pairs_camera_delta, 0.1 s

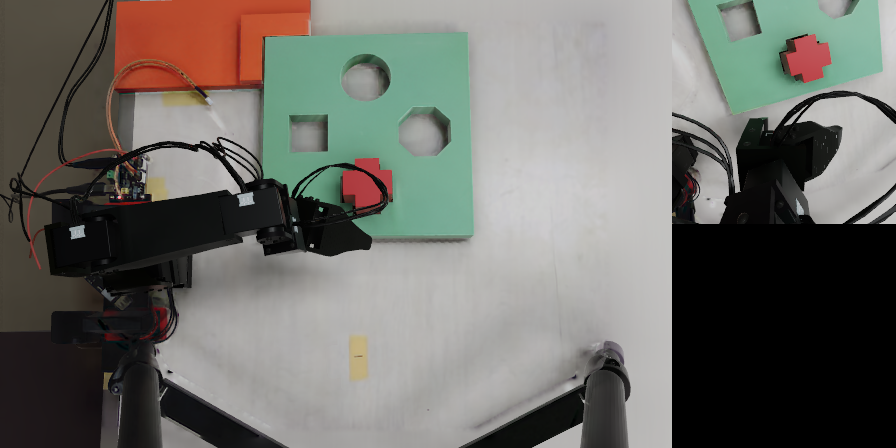R -16 5 469, 20 12 97, 95 23 -22, 52. Camera 542, -6 -15 -99

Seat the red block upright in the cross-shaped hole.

position x=-1 y=+3 z=-2 rotation rx=+0.1 ry=+0.5 rz=+0.9 grip=+1
